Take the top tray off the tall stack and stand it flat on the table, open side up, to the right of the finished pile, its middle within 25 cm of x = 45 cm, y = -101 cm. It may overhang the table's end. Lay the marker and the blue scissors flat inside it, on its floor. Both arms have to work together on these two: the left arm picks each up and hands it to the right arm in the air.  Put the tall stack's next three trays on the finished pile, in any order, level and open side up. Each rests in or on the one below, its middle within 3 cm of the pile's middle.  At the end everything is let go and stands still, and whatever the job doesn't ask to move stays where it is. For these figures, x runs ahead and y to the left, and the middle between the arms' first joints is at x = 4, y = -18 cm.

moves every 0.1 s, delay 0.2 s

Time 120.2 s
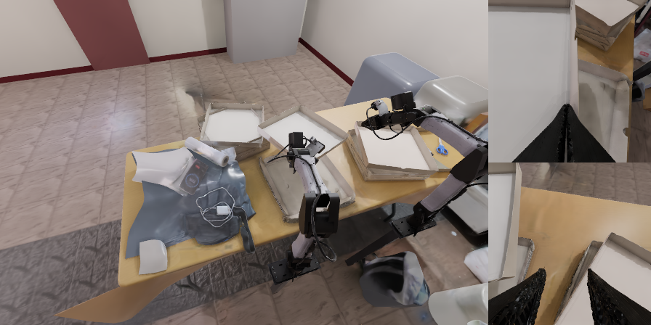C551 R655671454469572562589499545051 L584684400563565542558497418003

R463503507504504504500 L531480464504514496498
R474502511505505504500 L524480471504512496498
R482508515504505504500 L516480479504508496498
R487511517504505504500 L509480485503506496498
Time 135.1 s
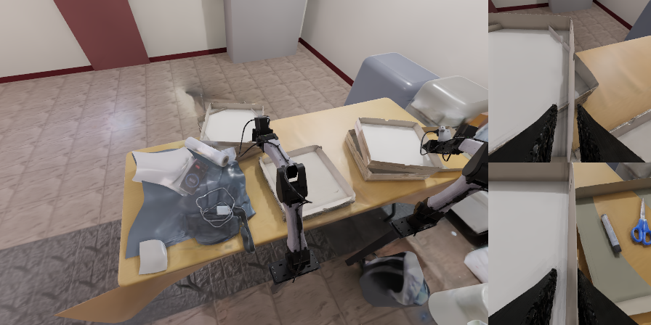C551 R751704442509573568599501485025 L526691456505558581600499494026

R501497502 L500514502496500501500
R501497502 L501511502497501501500
R501497502 L500511501
R501497502 L500511500
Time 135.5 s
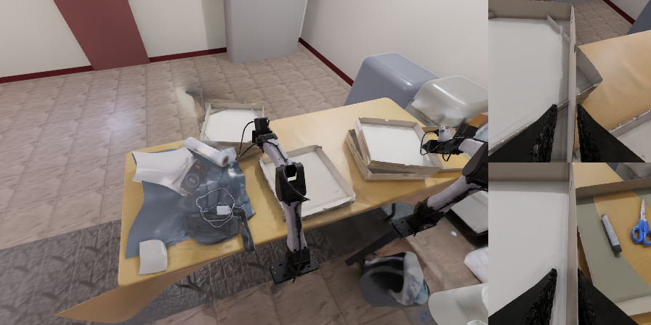C551 R751704442509573568599502485025 L526694457505561579600499495026

R501497502 L500509499
R501497502 L500508499
R501497502 L500508499
R501497501 L500508499
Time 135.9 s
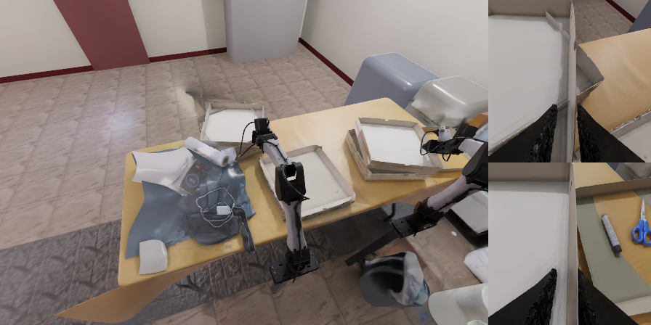C551 R751704442509573568599502485025 L526695457505561579600499494026

R501498501 L500508499
L500508499
L500507499
L500506499
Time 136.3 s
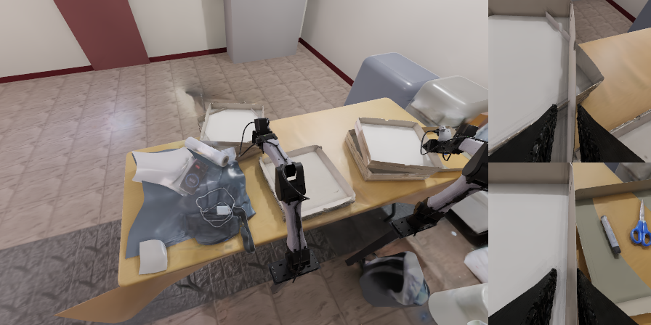C551 R751704443509572568599501485025 L526695457505561579600499494026

L500505499
L500504499
L500504499
L500504498
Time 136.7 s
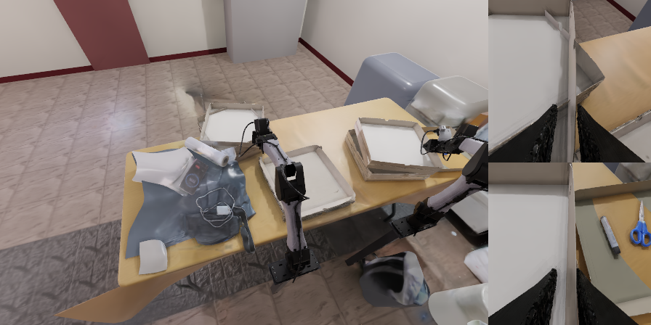C551 R751703443509572568599501485025 L526696457505561579600500493026

L500504498
L500504498
L500504498
L500504498
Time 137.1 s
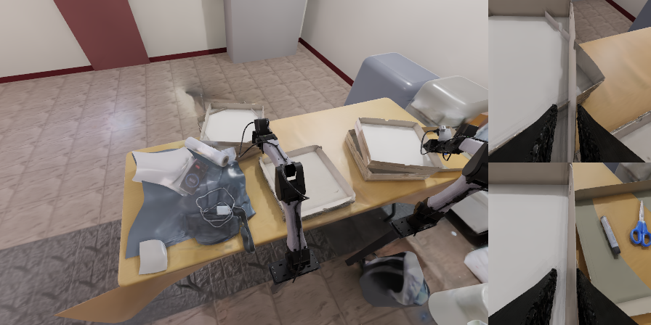C551 R751704443509572568599501485025 L526696457505561579600500493026

L500504498
L500504498
L500503498
L500503498
L500503498
L500503498
L500503498
L500503498
L500502499
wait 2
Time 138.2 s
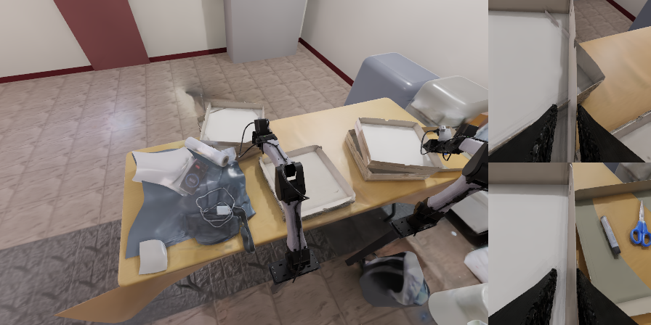C551 R751704443509572568599501485025 L526696457505561579600500493026

hold
hold
hold
hold
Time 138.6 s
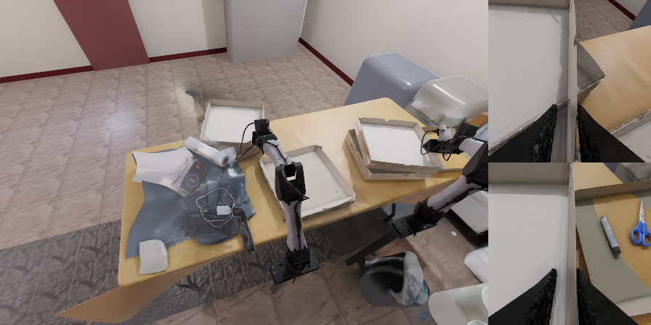C551 R751704443509572568599501485025 L526697457505562578600500493026

hold
L499498501
L499498501
L499498501
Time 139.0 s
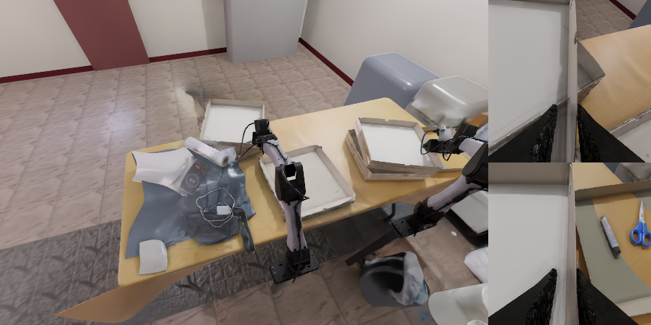C551 R751704443509572568599501485026 L526697457506562578600499493026

R499487492500500500526 L499498501501500500474
R498475485500500500526 L500498501501500500474
R497462479501500499514 L500498501501500500490
R496450476502500498500 L501498501
R485448482503497497500 L502486497503500499500
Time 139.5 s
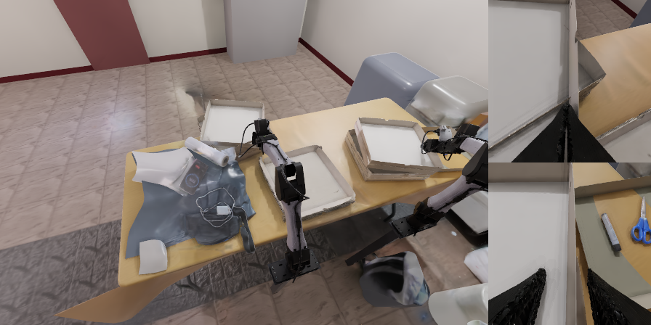C551 R751701440508574567599503484051 L526697457505562578600501493003

R475454487502495498500 L504474492504500499500
R463469493501492499500 L509465485505502499498
R455479498500491499500 L514457478505504499498
R451484503500491499500 L522454472506507498498
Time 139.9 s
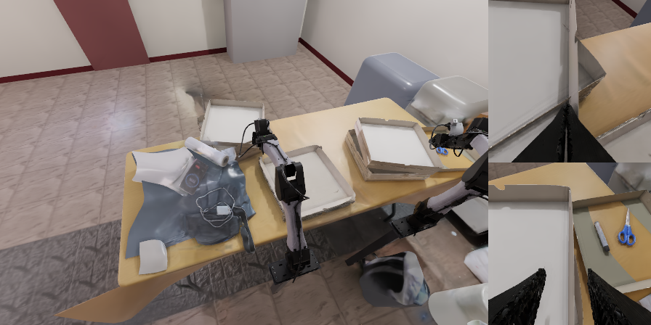C551 R747687437508572569599502486051 L526697456505563578600502492003

R453484504501492498500 L527450470507510499498
R458483504502494498500 L532449470509514499498
R461481505503495497500 L535449471509515499498
R462480505503496497500 L537450472510516500498
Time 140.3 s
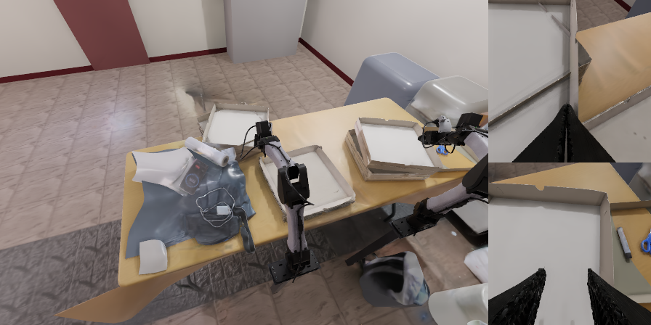C551 R730685440498573569600504500051 L531696447512566574599499486003

R462479506503496497500 L540450473511518500498
R463478506504497497500 L542452472511519500498
R464479506504497497500 L543452472511520500498
R465480506504497497500 L543452472512520500498
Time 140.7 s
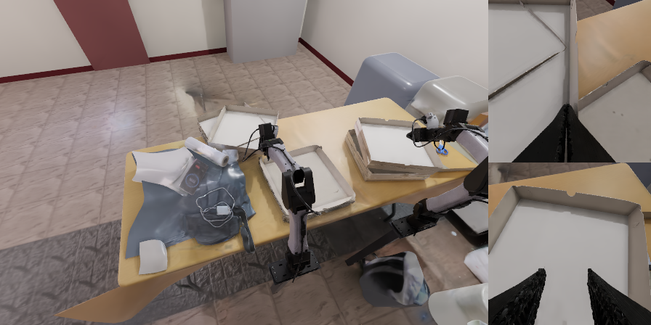C551 R716683444491572568600504509051 L539694438522567571597496474003

R465480506504497497500 L544452472512521500498
R465482507503497497500 L543453472512521500498
R465485508502497497500 L542453472513521500498
R465489510502497497500 L541454470513521500498
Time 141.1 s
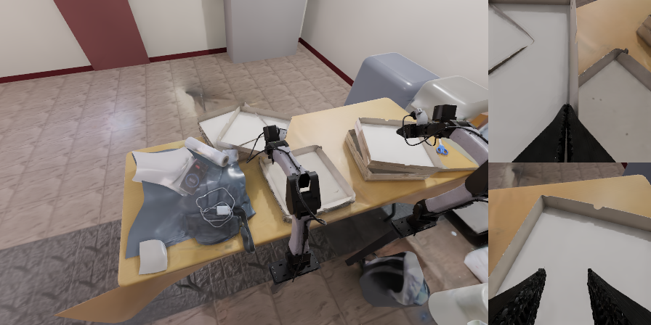C551 R701678447485570570598503518051 L549692430534568566591494460003

R466493511501497498500 L541456469512521500498
R466494511501497498500 L541456469512521500498
R466491511501497498500 L541457469513520500498
R465490511502496498500 L540459468513520500498
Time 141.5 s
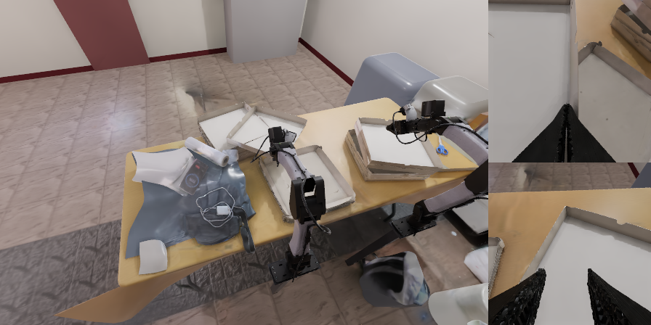C551 R687675450479570569596503526051 L559690421545568559584492446003

R465490511502496498500 L540459467513520499498
R465492511501496498500 L539460468512520499498
R465492512501497497500 L539462468512519499498
R464492511501497497500 L539465467512519499498
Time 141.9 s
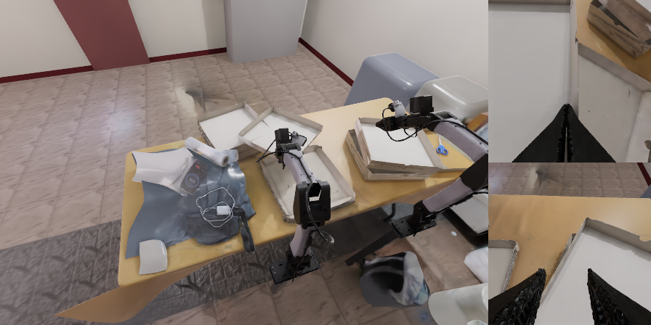C551 R673671454473569567594503535051 L569688413553568551574491434003

R464493510501497497500 L539467465511518499498
R464495506501497498500 L538468466511518499498
R463497503501498498500 L537468466511517499498
R463500498 L536470466511517499498
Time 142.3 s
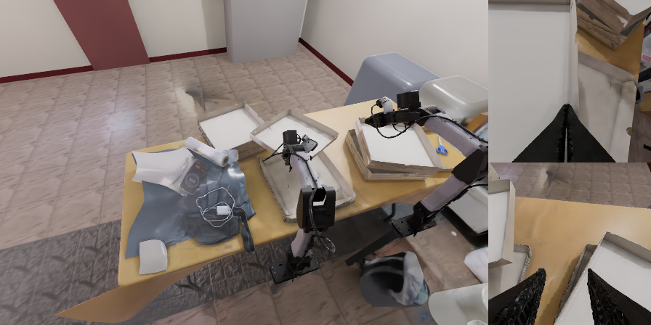C551 R659669457468568566591502542051 L579687404560569542564491424003

R463501495501502498500 L536471466511516498498
R467509493501503497500 L535472466511516498498
R474514494500504497500 L533472469510515498498
R485513498501505497500 L526472475511512497498
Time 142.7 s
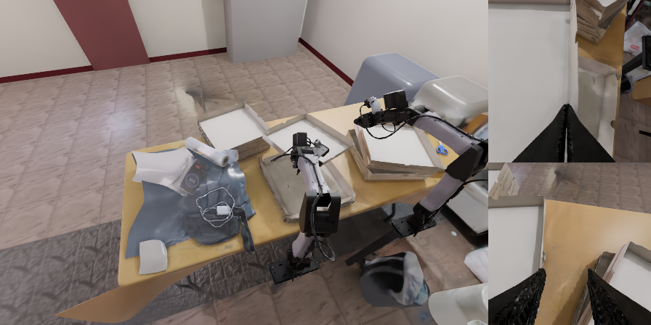C551 R644669454465569563588503547051 L588687395563570533553491416003

R494518502501506497500 L517472484511508497498
R499520504501506497500 L509472490511506496498
R500522504501505497500 L507472494511504496498
R500517505501504498500 L507472495511504496498
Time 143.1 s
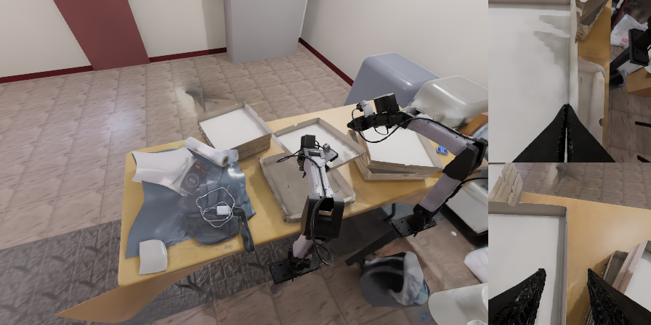C551 R639673452466571562589502546051 L593687390565571528547491412003

R500515506502503498500 L507471495512504496498
R501513506503503498500 L507471495512504496498
R501515505502503498500 L507473495511504496498
R502515505502503498500 L506479498509503496498
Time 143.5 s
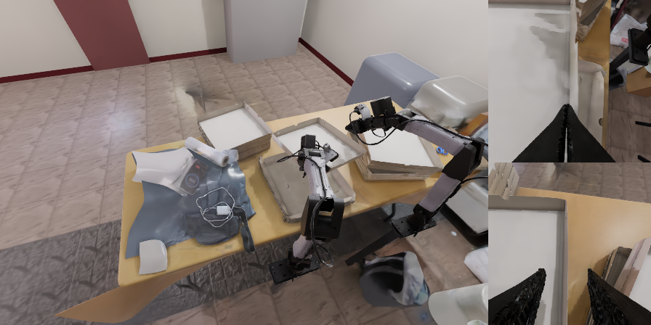C551 R639677452467572561589503545051 L593685389565570529547493412003

R501514505502503498500 L504489501506502497498
R501515505502503498500 L502497503503501499498
R501513505502502498500 L500501503
R501511505502502498500 L500501503
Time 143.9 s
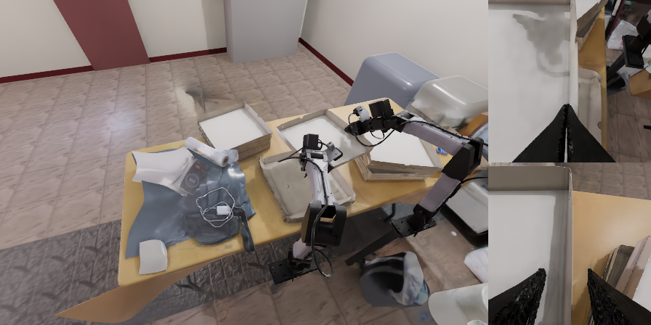C551 R639680452468573561590503544051 L595679388569565532544498410003

R501508505503502498500 L500501502
R501507504503502498500
R502507504503502498500
R502507504503502498500
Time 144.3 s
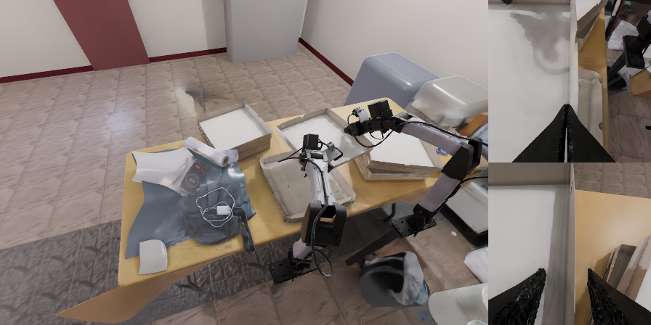C551 R639681452468573560590503544051 L595679389569565533544499410003

R502505503502502498500
R503503502
R503502501
R502502500
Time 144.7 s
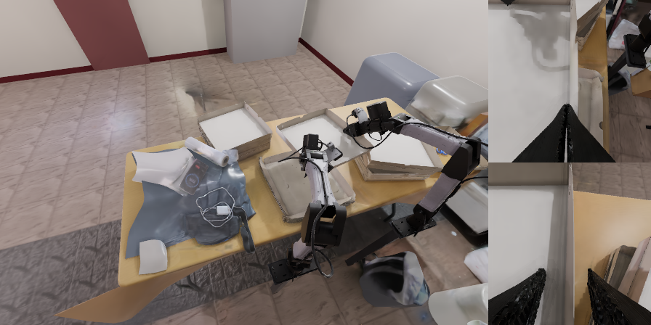C551 R638682453469572562590501543051 L595679389568566533544499410003

R501502500
R501502499
R501502499
R501502499
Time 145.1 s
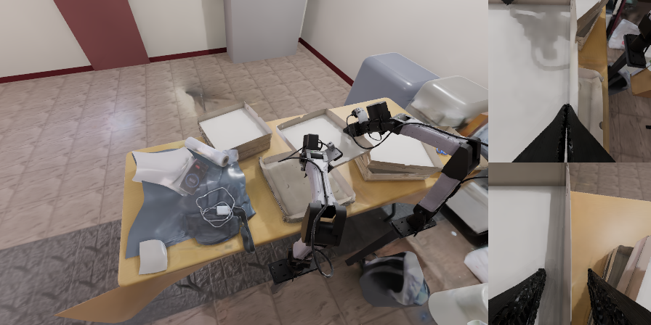C551 R639682453470572563591500543051 L595680389568566533544499410003

hold
hold
hold
R500501499500500500460
R499500499500500500460
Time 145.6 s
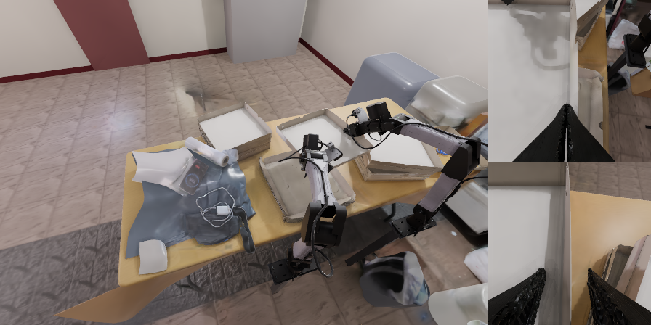C551 R639682453471572563591500542051 L595680389568566532544499410003

R499500499500500500467
R499498500500500501487 L500498501
R502498502 L500496500
R502498502 L501496500
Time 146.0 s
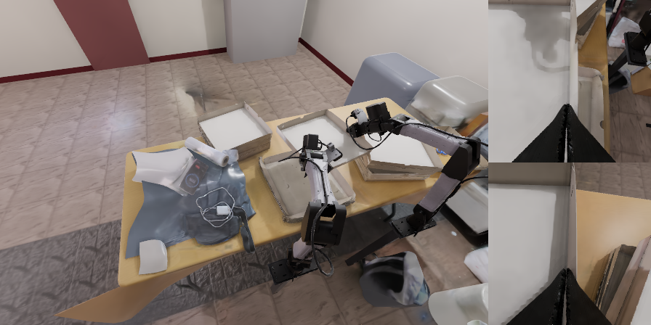C551 R638683453470572562590500544003 L595681389567567532543499410003

R501498501 L501496500
R500498501 L501496500
R501498501 L501496500
R501498501 L501496500
R501498502 L501496500
R500498501 L500496500
R500498501 L501496500
R500498501 L500496500
R501498501 L500496500
R501498501 L500496500
R500498501 L501497500
R500498501 L501497500
L501497500
R500498501 L500497500
R500498501 L501497500
R500498501 L501497500
R500498501 L501497500
L501497500
R500498501 L501497500
R500498501 L501497500
R500498501 L500497500
R500498501 L500497500
R500498501 L500497500
R500498501 L501497500
R500498501 L501497500
L501498500
R499498501 L500498500
R499498501 L500498500500500499538
L500498500500500499538
L498503499500501503525
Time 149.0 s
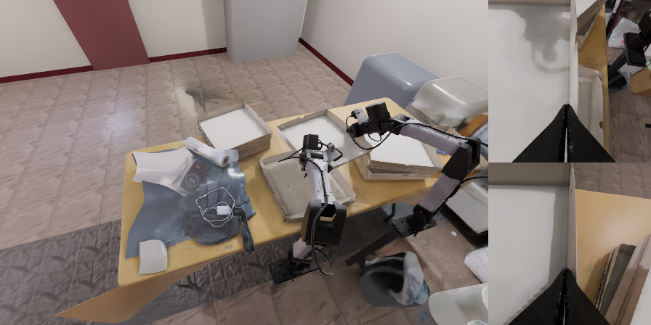C551 R639683453471572563591500542003 L596679389570564532544497410015

R495499498499497502498 L492520499498500509500
R494500498499497502498 L490529499496499510500
R494500498499497502498 L489529500495499510500
R494500498499497502498 L490528499495499510500
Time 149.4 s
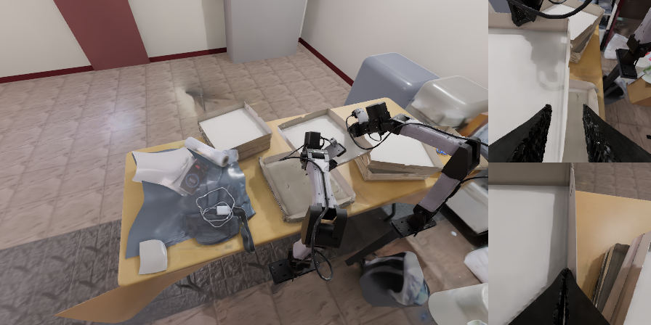C551 R640683453473572564591498541003 L598672389574558534542498409040

R495500498499497502498 L492527499495499509500
R496500498 L493521500496499507500
R497500499 L493512499497499504500
L493502498
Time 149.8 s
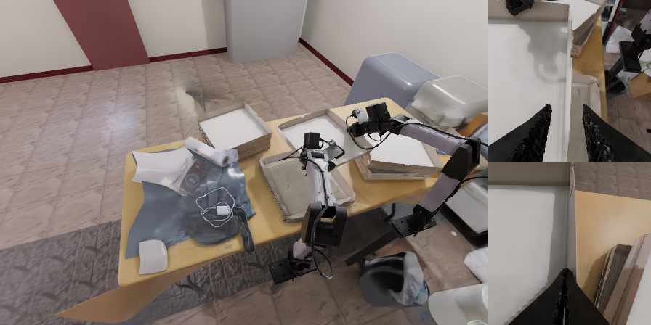C551 R639683453471572563591499542003 L596678389570564532543499410040

R514500499500502500498 L494496497
R529500498500505500498 L493493498
R542500496500507500498 L493490498
R551499492500508499498 L493487499
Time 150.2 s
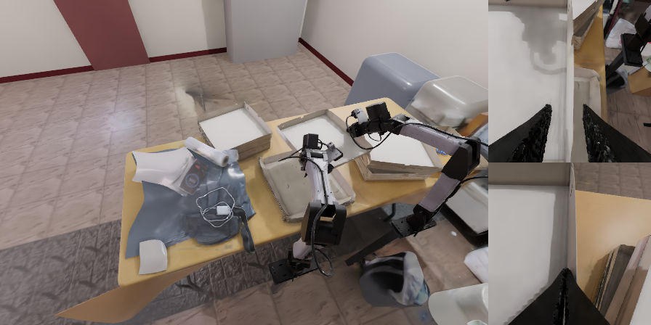C551 R640683454471572563591500542003 L594680388568566530542498409040

R551491490502507500498 L494484499
R548487490503507501498 L493481499503499498500
R548487490503507502498 L492480499502499498500
R548489490502507502498 L492480499
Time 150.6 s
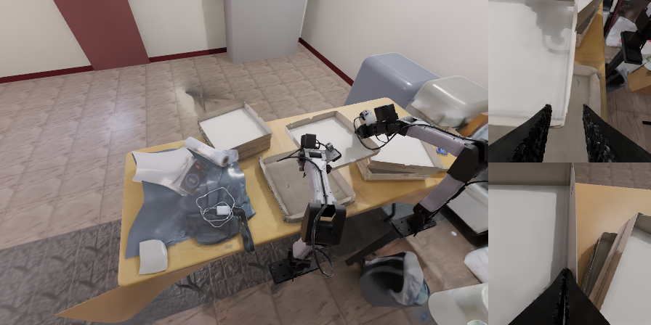C551 R655685453478574563594499535003 L593679387568567530542498409040

R547493489502506501498 L493477500503500498500
R545496488501505500498 L494477501504500497500
R545498487500505500498 L494479501503500497500
R544498487500505500498 L495479501503500497500
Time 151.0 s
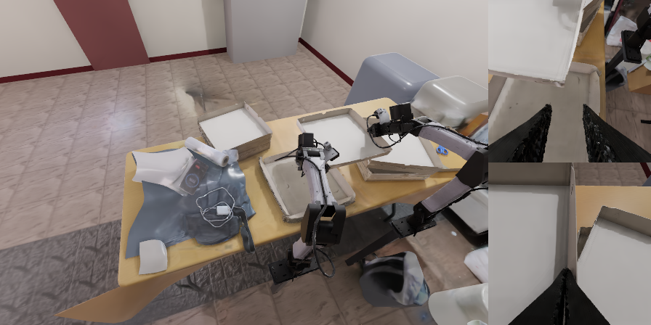C551 R670683452482572566597500526003 L590678387567568530543497410040

R544499486500505500498 L496478502503501496500
R544500485500505500498 L496479502503501496500
R544500484500505500498 L496480503503501496500
R543500485500505500498 L496481503502501496500
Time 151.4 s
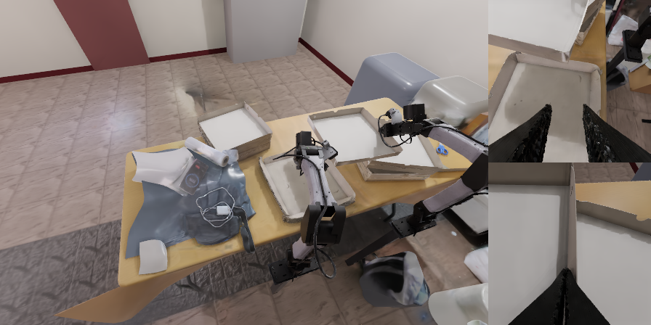C551 R684683452487572568598500519003 L587676387566568531544498410040

R542500485500505500498 L497481503502501496500
R541501485499505500498 L497481503502501495500
R540503484499504500498 L497481503502501495500
R540504483499504500498 L497481504502502495500
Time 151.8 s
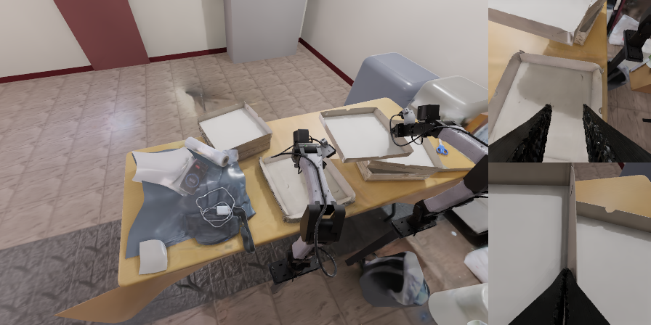C551 R699682451492571570599500511003 L585674388566569531544499410040

R539504482498504500498 L497481504502502495500
R538503483499504500498 L497482504502502495500
R537503484499504501498 L497482503502501495500
R537504484498504501498 L497481504502501496500
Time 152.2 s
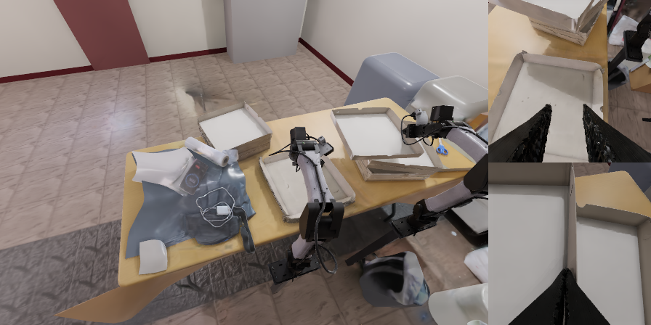C551 R714683449498571570600500503003 L582672389566568531544498410040

R537505484498504501498 L498481504502501496500
R536505486498504501498 L498482505502501495500
R536506487498504501498 L497483504502501495500
R536507490497504502498 L497483504502501495500
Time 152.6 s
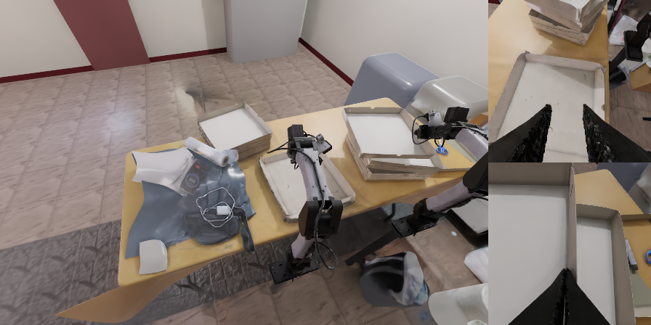C551 R729682447504570571600500495003 L581670390566568531544499410040

R537509492497504502498 L497482505502501495500
R536510492498504502498 L498482505502501495500
R522509492498501502498 L499484503502501495500
R517512494498501502498 L500485502502501495500
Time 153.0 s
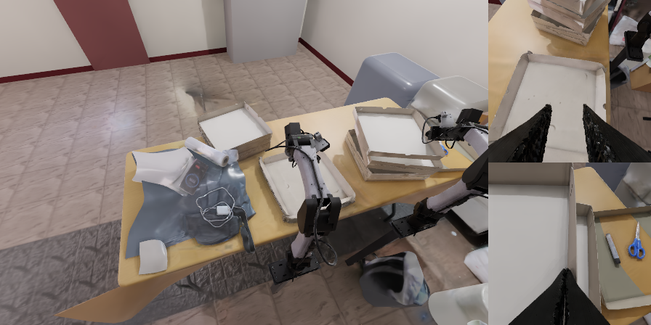C551 R743684445509571570599500488003 L578669392566568531544499410040

R514514497 L500485502502501495500
R516516497500501501498 L500484504502501495500
R512513497 L500485503502501495500
R505515496 L501486503502501495500
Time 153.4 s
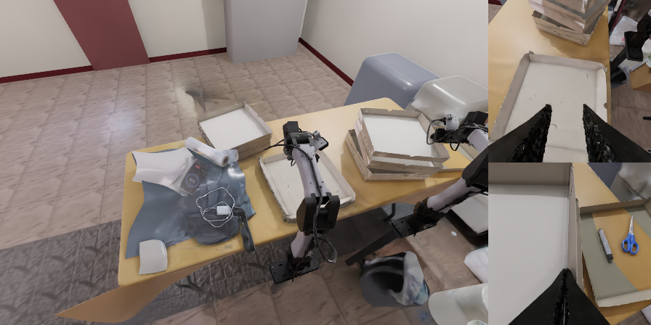C551 R749687444510572569599500486003 L577668393566568531544499410040

R499521496 L501486502502501496500
R497526494497499503498 L501485502502500496500
R498526493497500503498 L501486502502500495500
R498524493497500503498 L501486502502500495500
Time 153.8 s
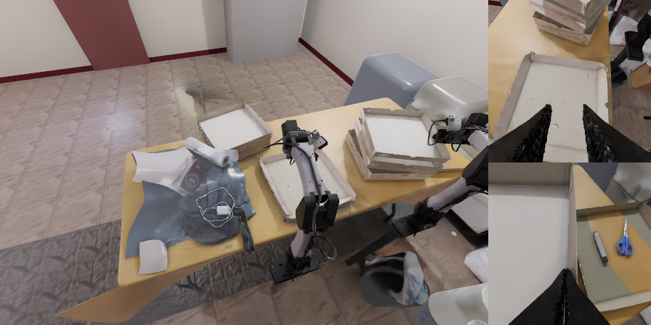C551 R751688444511570570599499485003 L577668393566568531543499410040

R499522493497500503498 L501486502502500495500
R499522494497500503498 L502486503502500495500
R499522493497500503498 L502486503502500495500
R497520493497500503498 L502487502502500495500
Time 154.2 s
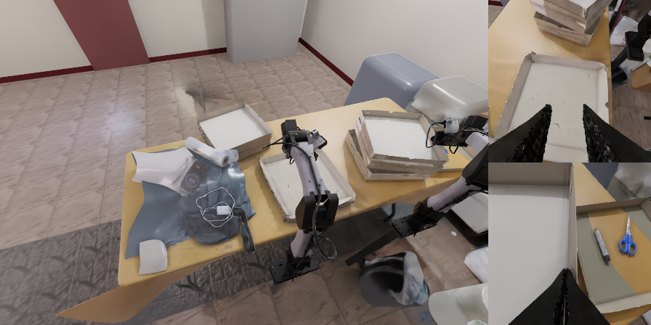C551 R752691445511570570599499485003 L576667394566568531543499410040

R497518492497500503498 L502487502502500495500
R497515493497500503498 L502487501502501495500
R497515492497500503498 L502487501502501495500
R496515492497500503498 L502489501501501496500
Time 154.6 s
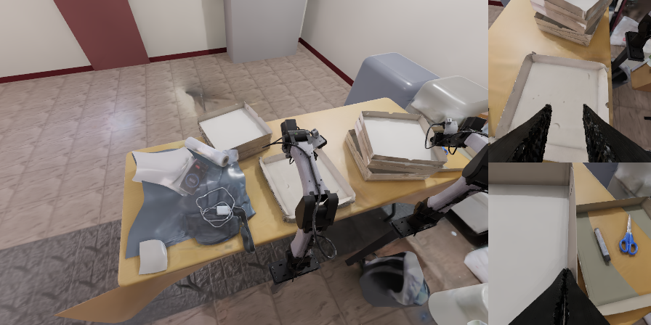C551 R752693445512570571599499485003 L576667394567568532544499410040

R496515492497500503498 L503493500
R496513493496500503498 L502497500
R497508495497499501498
R497507496
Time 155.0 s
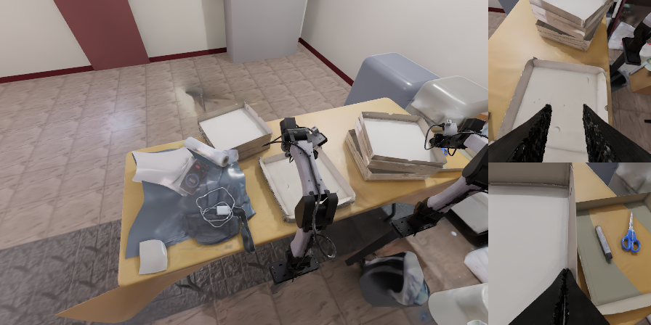C551 R752695444511571570599501484003 L577664394569565532543499410040

R497507496
R498506496
R498506496
R498506496
R498506496
R498506496
R498506496498500501528
R499506496498500501528
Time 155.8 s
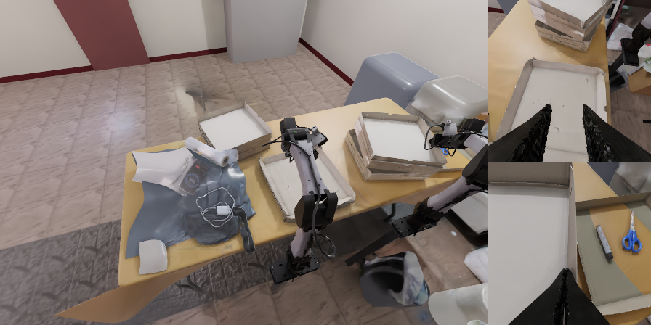C551 R751695444510571570599501485003 L577664394570565532543498410040

R499503497498501501519
R502499499
R502499499
R502498499
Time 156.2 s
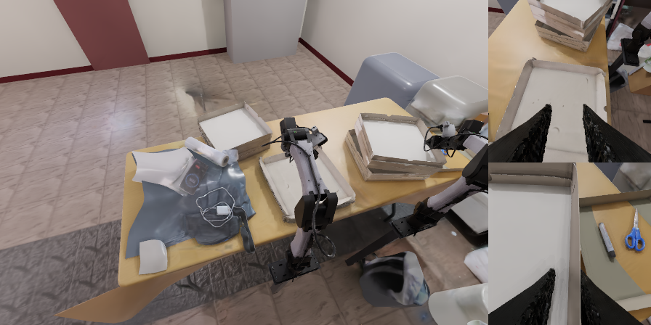C551 R750697443509572569599501487029 L577664394570565532543498410040

R502498499
R502498499
R501486492
R500473485
R499461479
R498447478503500498500
R497436480506499496500
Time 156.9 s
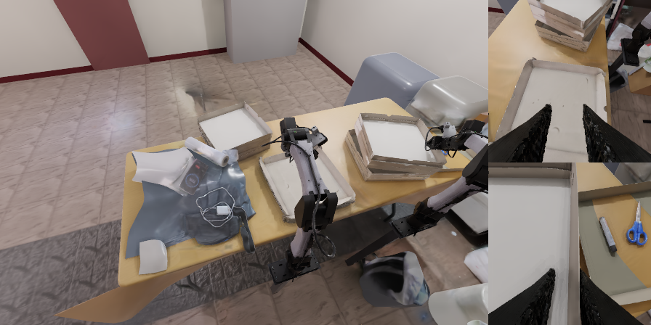C551 R750697439507576564599504484029 L577664394570565532543498410040

R496435481507498495500
R493440480506497496500
R491444479506496497500
R491444479505496497500
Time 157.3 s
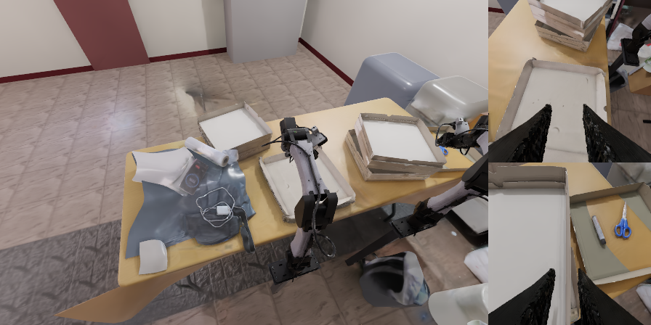C551 R751682431510576565598503482029 L577664394570565532543498410040

R490443479506496497500
R491455486506496497500
R491469492506496497500
R491480498505496497500
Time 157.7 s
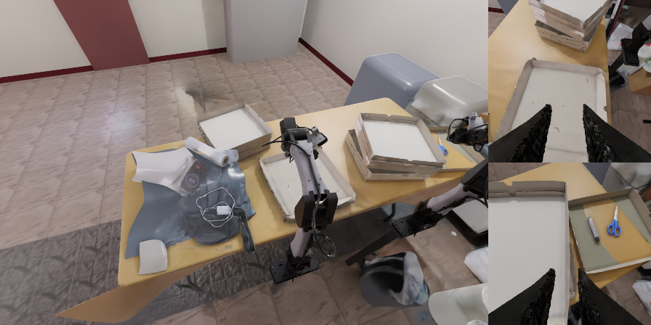C551 R750670425510575565598503481029 L577664394569565532543498410040

R494482502506496496500
R496480504507496496500
R497479505507496495500
R498480504507497495500
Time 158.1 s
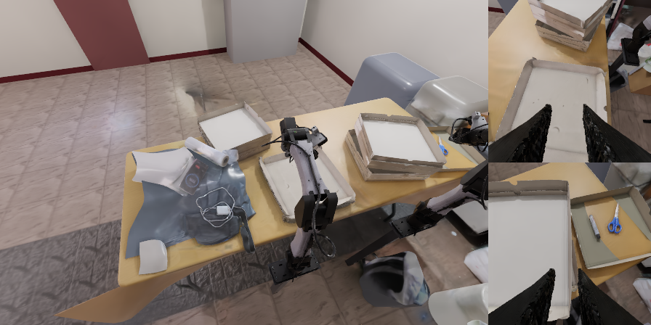C551 R749670423508576564598504482029 L577664394569565532543498410040

R499483504506498496500
R500488503504499497500
R502494504503499498500
R503498504
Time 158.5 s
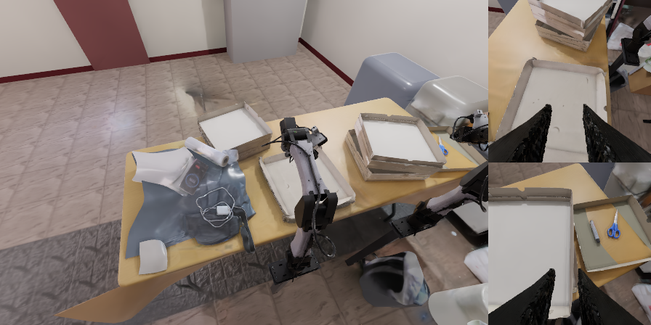C551 R748666423509573568599502485029 L577664394569565532543498410040

R502500503
R502501502
R501502501
R501503501
